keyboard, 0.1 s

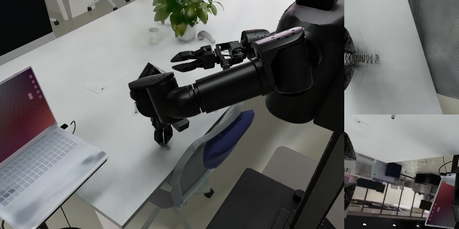R 9 694 1106, -98 17 -9, -15 -97 -21, 32. L -33 931 892, 0 100 1, -80 0 -60, 14. Camera 945, 0 66 75, 100 0 0

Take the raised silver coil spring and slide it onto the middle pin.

L> r4 x14
